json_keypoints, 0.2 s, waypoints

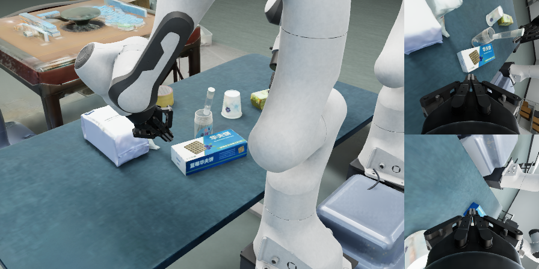R 346 -130 132, -21 67 -71, -49 56 67, 2. L 393 259 147, -13 -57 -81, -50 -67 55, 1. Camera -386 902 758, 61 -60 -52, -71 -71 0
{"right": {"points": [370.6, -209.9, 217.7, 350.9, -135.7, 124.8, 340.4, -123.5, 139.3]}, "left": {"points": [408.6, 328.1, 244.4, 388.0, 252.1, 153.2, 398.7, 266.4, 141.4]}}

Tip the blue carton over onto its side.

{"right": {"points": [374.3, -199.4, 169.4, 358.7, -114.0, 85.9, 352.3, -102.1, 101.8]}, "left": {"points": [424.3, 344.8, 200.9, 411.4, 256.9, 119.5, 417.7, 271.5, 105.5]}}
